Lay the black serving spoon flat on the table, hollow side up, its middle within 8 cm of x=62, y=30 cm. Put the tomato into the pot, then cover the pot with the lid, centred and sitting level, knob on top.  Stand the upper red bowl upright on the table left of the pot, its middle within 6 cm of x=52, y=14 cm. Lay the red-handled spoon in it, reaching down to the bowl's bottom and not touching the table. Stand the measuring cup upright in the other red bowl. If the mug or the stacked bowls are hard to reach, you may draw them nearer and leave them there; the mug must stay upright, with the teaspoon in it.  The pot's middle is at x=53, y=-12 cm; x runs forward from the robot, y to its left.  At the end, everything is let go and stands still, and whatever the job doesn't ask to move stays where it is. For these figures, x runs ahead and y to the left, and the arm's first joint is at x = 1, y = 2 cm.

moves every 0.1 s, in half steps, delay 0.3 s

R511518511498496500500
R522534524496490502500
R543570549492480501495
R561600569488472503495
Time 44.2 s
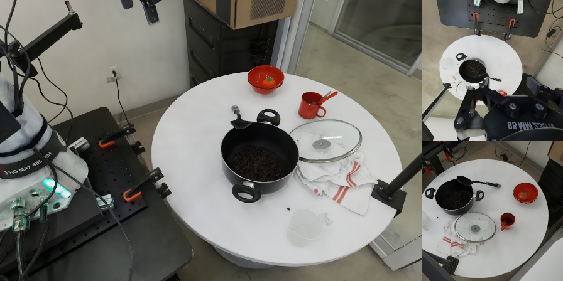C548 R468550377504599514433492574087e367474300

R577628585483466504493
R588642594479462506500
R596646601477460506493
R601646605477460508500
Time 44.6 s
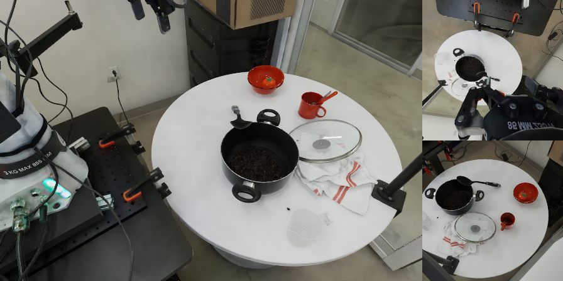C548 R472559383504599513427494568082e377468305

R605646610477460508493
R607646610477460506500
R609648612479460506492
R607648612479458504500
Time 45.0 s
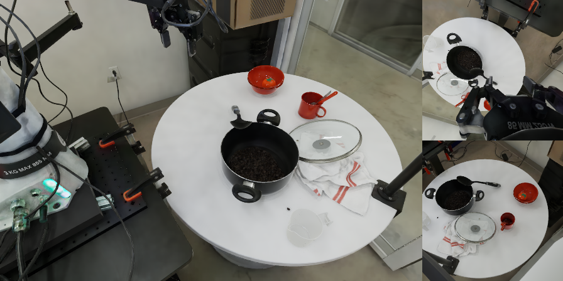C548 R483579395501600504416498553075e403458325

R606648614481458504493
R604648614481460504500
R604648614483460504492
R607650612483460504500
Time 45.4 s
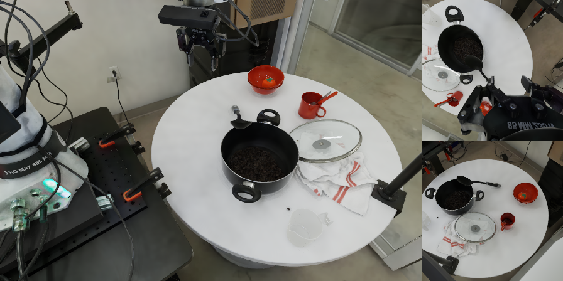C548 R496599409498600494407501536067e429462349

R601644607481462504494
R598636601481464504500
R585616588483468504500
R576596577486472502500
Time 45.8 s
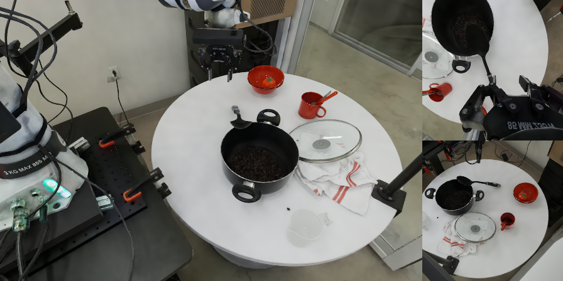C548 R508620424499599486401501517058e447478368

R560568557490480501500
R548546543492486501500
R531522525494490501500
R523508514496494502500
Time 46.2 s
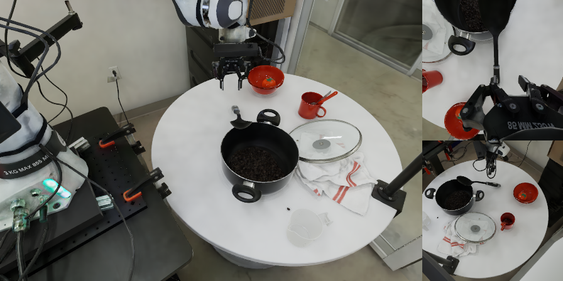C548 R518637435500598479400500502056e457497381

R515498508
R510496505
R508496503
R506498501
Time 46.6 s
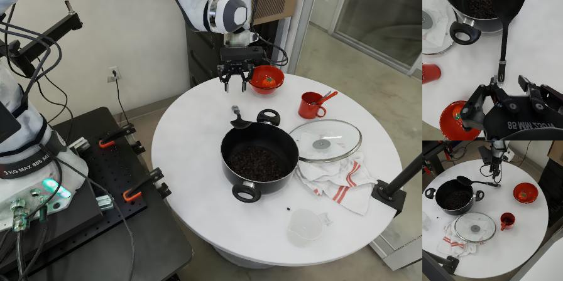C548 R522642439501597477400500498056e459505384

R504498500
hold
hold
hold
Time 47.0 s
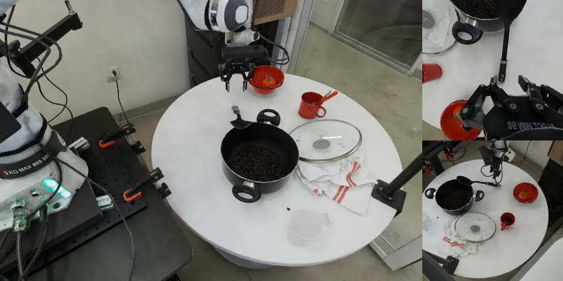C548 R523642439500597476400500497056e459506384

hold
hold
hold
R501522492
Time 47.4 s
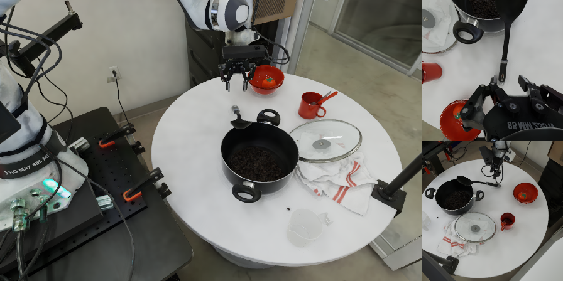C548 R523642440500597476400500496056e460507384

R502542484
R503570474
R505590472500502498500
R509592475
R510586481
R513566489503502494500
R515548496503502494500
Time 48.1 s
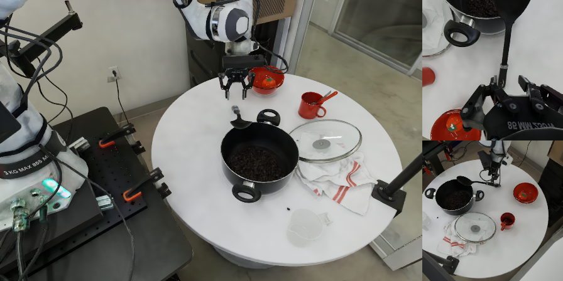C548 R522650435499597474400498497056e462511385

R514526500503502494500
R516512502503500494500
R514504501503500494500
R514500501503500494500
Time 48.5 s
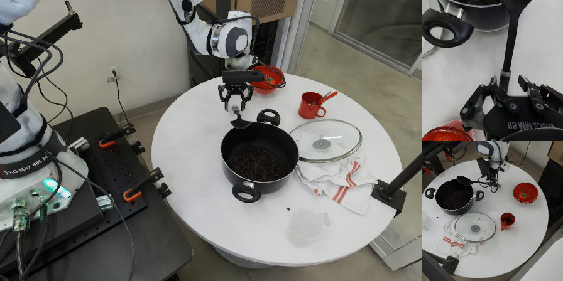C548 R522661433498597474400497497056e464517385

R512500501503502494500
R512502501503502494500
R508502499501502494460
R504502498500502496460
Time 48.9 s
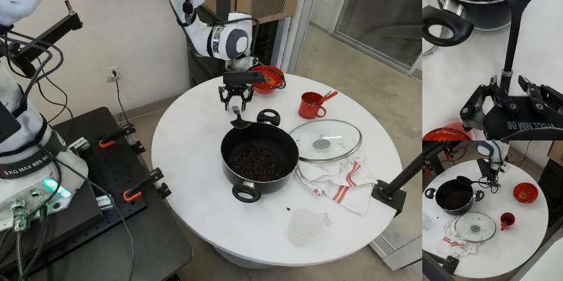C548 R523662433498597475400497497056e464518386

R498502498500502498460
R496500500500500498460
R494498499498500498467
R494498499498500500474
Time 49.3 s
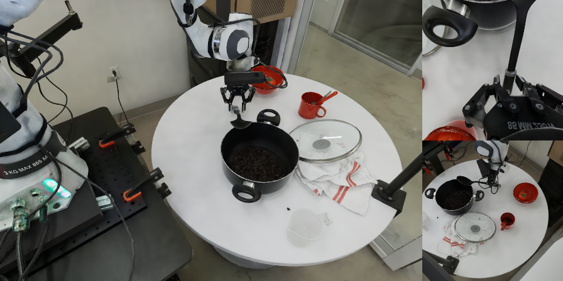C548 R524662433500597476400499497038e464518386

R494498497500502500474
R494498497500502500474
R494498499
R494498497
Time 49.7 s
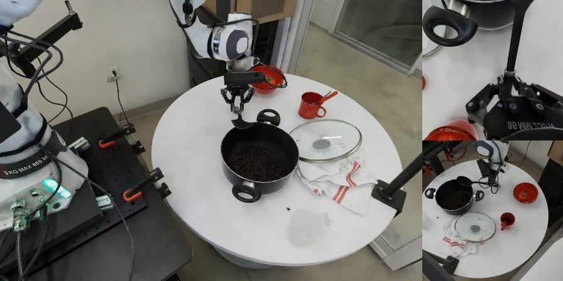C548 R524662433501597476400500497026e464518386

R494498497
R494498497
R496498498
R496498498
hold
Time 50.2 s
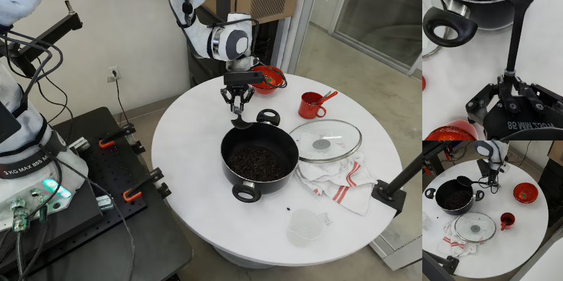C548 R524662433501597476400501497026e464518386

hold
hold
hold
hold
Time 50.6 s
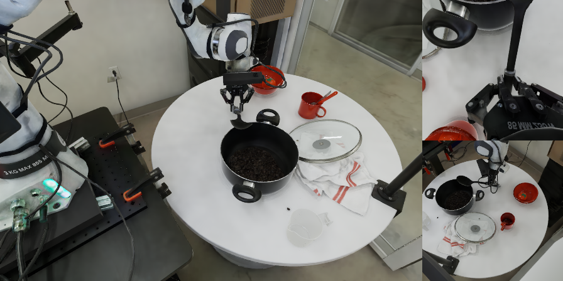C548 R524662433501597476400501498026e463518386

hold
R497476510
R496454518502502500490
R485446563510520497490
R475446602521540494490
R463464641531558491490
R460484665536568488490
R461502677540572486490
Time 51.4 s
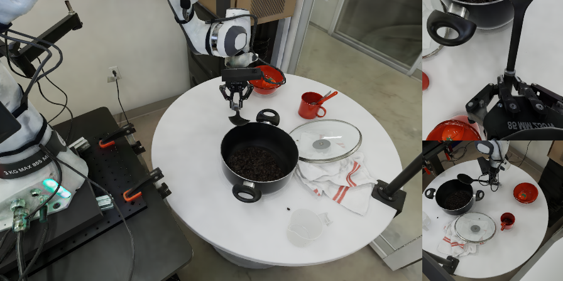C548 R523658437501598478400502502026e462516387

R466514681540576484490
R478526671540572486490
R487534656536566486490
R503550621530554485490
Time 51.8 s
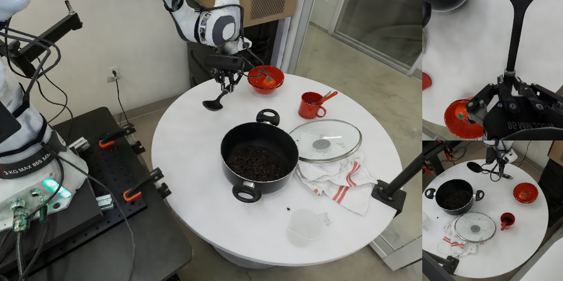C548 R514654459503600495407505535026e457515391

R514562592524546486490
R521576563517534488490
R527582545513528489490
R529572531511520491490
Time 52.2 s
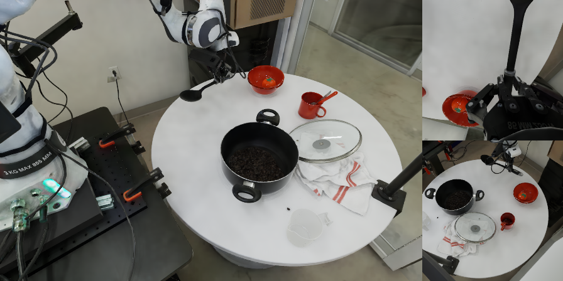C548 R508657479509599509423501564026e451521397

R529560527509514491490
R525538525507508493490
R524520525507504495490
R520510524505502494490
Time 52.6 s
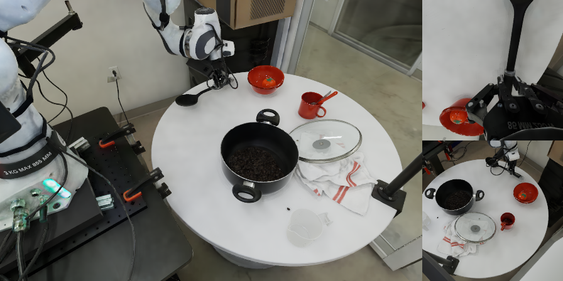C548 R508667483514598512432500574026e448531401

R520504522504502496490
R518506520504502496518
R516508518504500496518
R514508516502500496518
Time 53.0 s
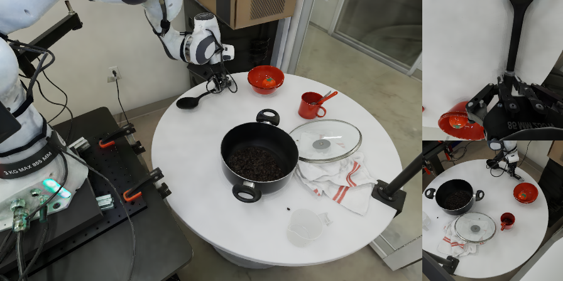C548 R509670484516598513434500575026e448535401

R511506513502500498510
R507502511
R503500506
hold
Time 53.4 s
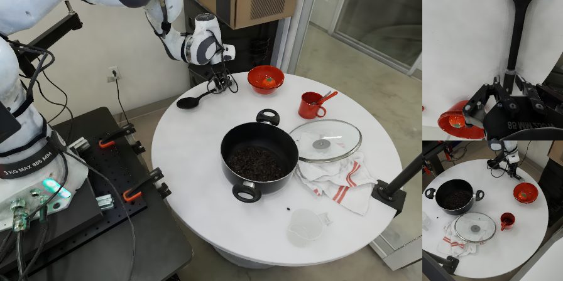C548 R510671485517598514435500576044e448537401

hold
R498498496
R497498494
R497498494
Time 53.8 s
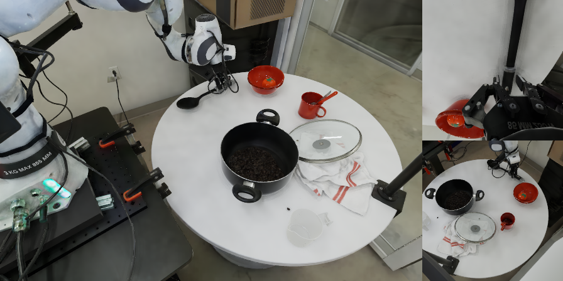C548 R511671487518597515435500576044e448539401

R497498494
R497498494
R497498494
R498498496
R498498496
R498498496
R498496498
R498496498
R498496498
R498496498
R498496498
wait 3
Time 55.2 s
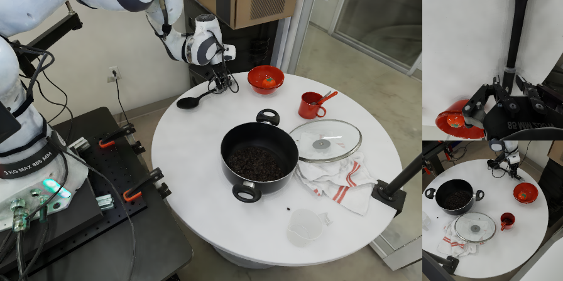C548 R511671486517597515434500576044e448538401

hold
hold
hold
R496480498
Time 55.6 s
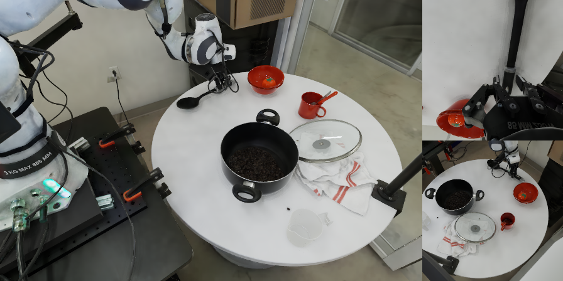C548 R511671486517597515435500576044e448538401

R492458495
R491422491502502500500
R491394489504506500500
R516404480515536506500
R539424470525564511500
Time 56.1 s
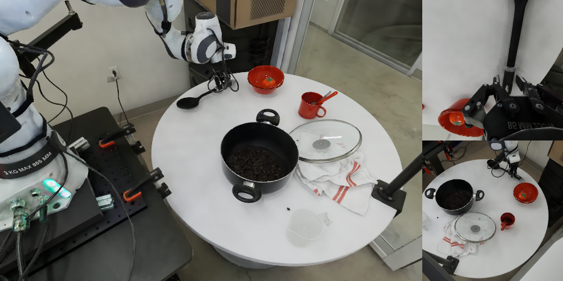C548 R511668486517597514435500576044e448535401

R563450458533588514500
R579468454537600514500
R585476455539604514494
R584476463539606514494
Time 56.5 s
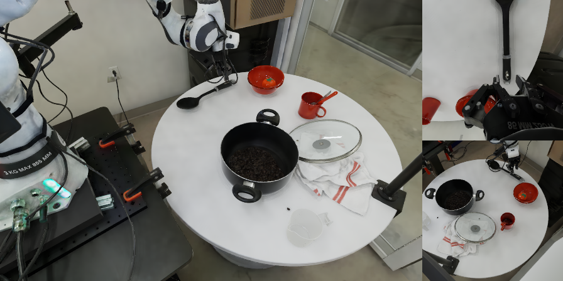C548 R514655484516597519450492586044e448523399

R582472469541606514494
R581468473541606514500
R577468474539600514500
R575470476537596514500
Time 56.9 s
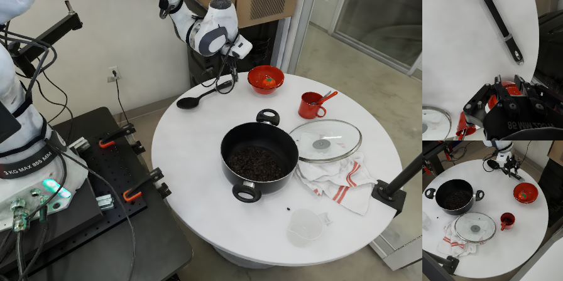C548 R527651477520594526500473596038e452520396

R560476482529576511500
R547482489521558506500
R530488499514536501500
R521492506510520499500
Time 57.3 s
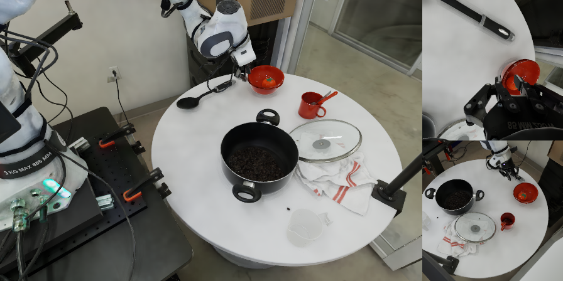C548 R538647472527591532547459578036e454519394

R515496510506512497500
R513496509504508496500
R511498509504508496500
R511498509504506496500
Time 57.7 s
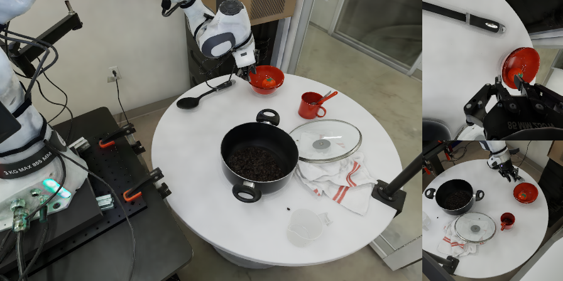C548 R542645470529590532560456567036e455519394

R509498509502506496500
R507502509
R505504509
R505504507
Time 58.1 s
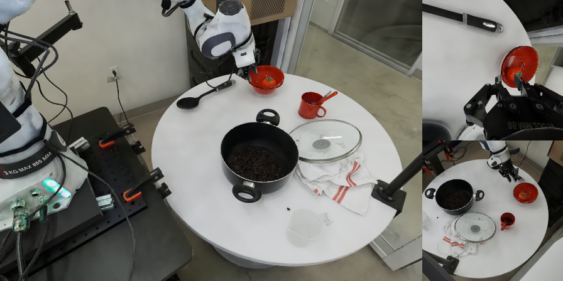C548 R542645470531589533562455565036e455519394

R506506503
R506506501
R504504498
hold
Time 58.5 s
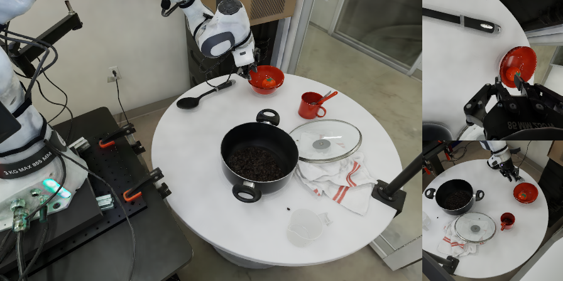C548 R542644471532589533562454563036e454519395

hold
hold
hold
hold
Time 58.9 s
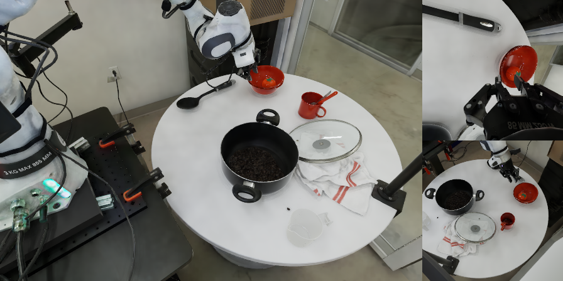C548 R543645471532589532562454564036e454521395

hold
R504522502
R508544503
R515566508
R523584513
R529582515
R530576519
R528560521
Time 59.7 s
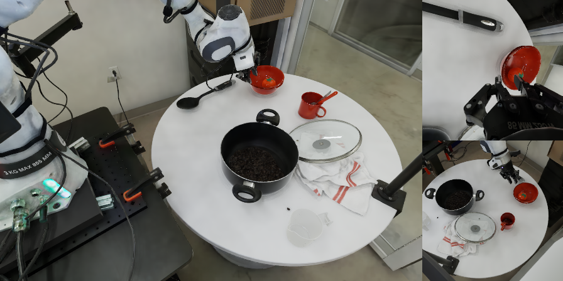C548 R543650471532589532562454564036e455525396

R526546521
R520528516
R515516512
R512508505
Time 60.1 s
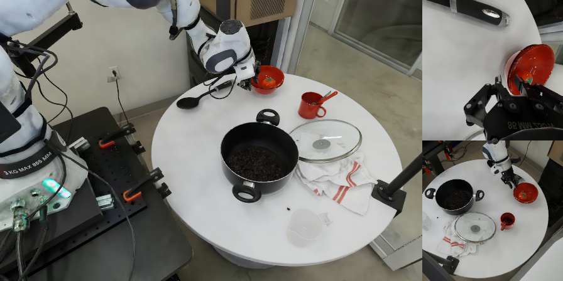C548 R546660473533589532562454564036e455537396

R508504503
R506502499
R504502496
R500502496502500502464
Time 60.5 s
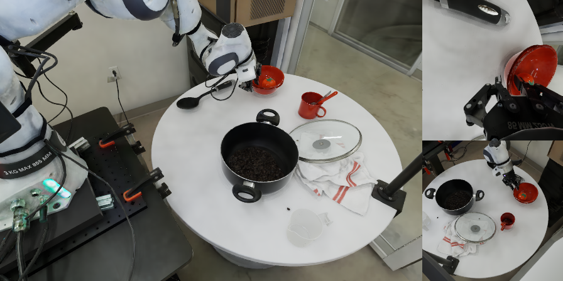C548 R547663475533588533561453564036e456542396

R496502498502500502464
R494502501502500502468
R494500503502498502478
R494500503500498500487
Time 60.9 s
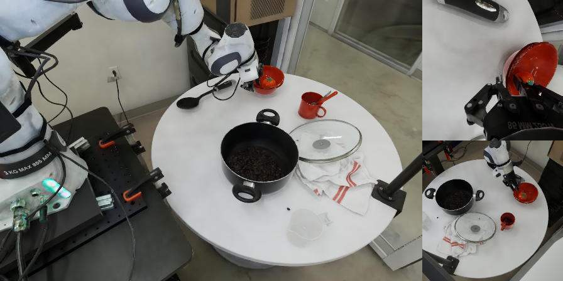C548 R549663474533589532562454564028e457542395

R494500501500498500490
R494500501500500500490
R494500501500500500490
R494500499
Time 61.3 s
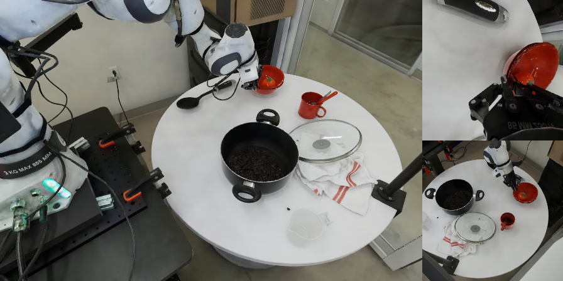C548 R549663474532589533562454563011e457542395

R494500499
R496500500
hold
R498500496
R498500496
R498500496
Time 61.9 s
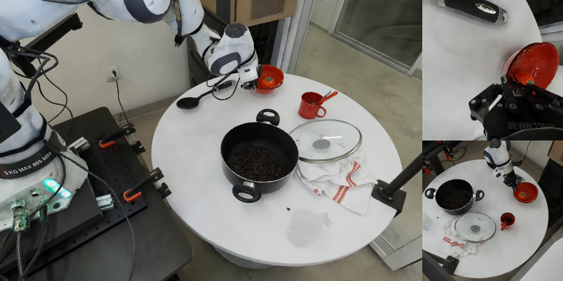C548 R548663475532589533562454563011e457542395

R498500496
R498500496
R498500496
R498500496
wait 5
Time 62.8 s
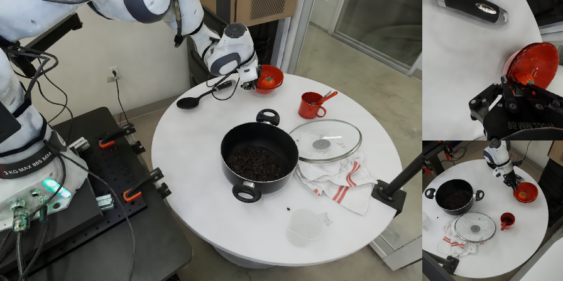C548 R548663475532589533562454563011e457542395

hold
hold
hold
R490492485500496502490
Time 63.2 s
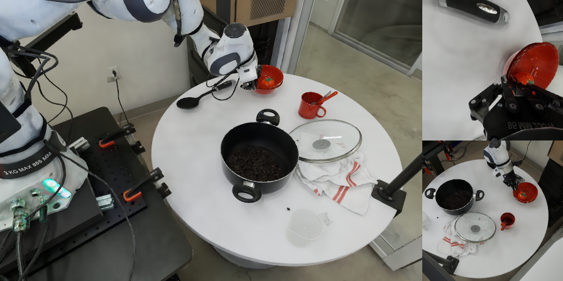C548 R548663475532589533562454564011e457542395

R479484472500494500490
R461480448500488502490
R447478430502484502490
R433478412502478502490
R424478399502474502490
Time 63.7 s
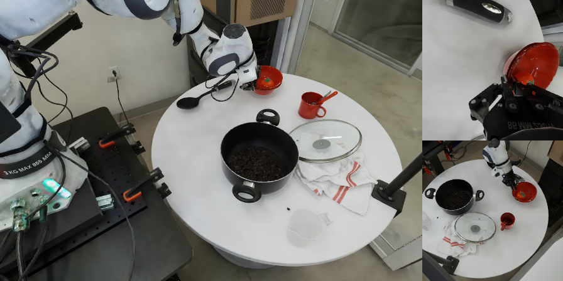C548 R546663472532589533561454565011e458539394

R426480400500472502490
R432480404500472500490
R450486420500478500490
R464492438500484498490
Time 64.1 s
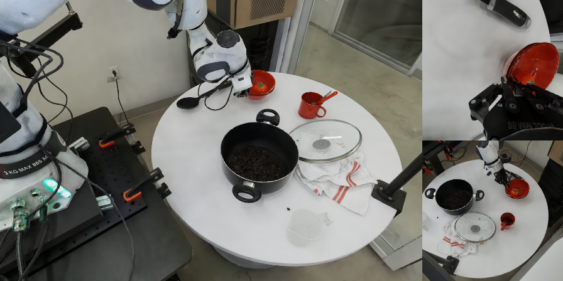C548 R537663461528589537554454570011e465528387

R480498458502488498490
R491502471502492496490
R502502482
R509502489
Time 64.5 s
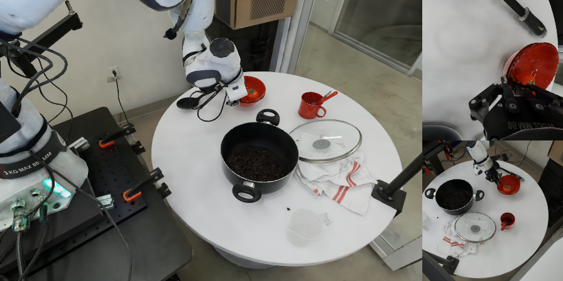C548 R527663450522590539546455577011e473522376

R513502493
R517502496
R517502496502502500523
R517500496502502500523
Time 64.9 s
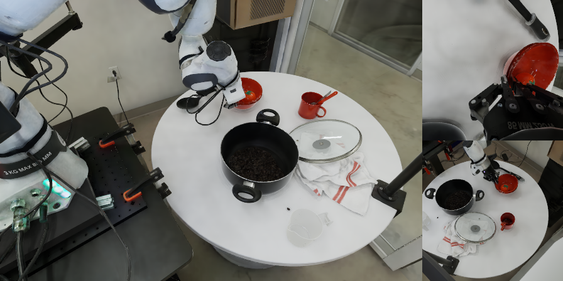C548 R525663447522589540543455578011e475521372

R516500498502504500522
R514500503502504500512
R509500509
R505500513
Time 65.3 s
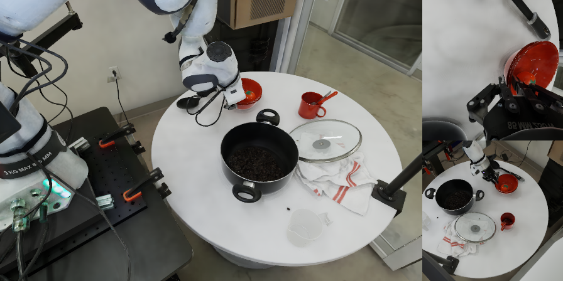C548 R525663446522589540543455578025e476521371

R505500513
R505502511
R505502507
R502502504
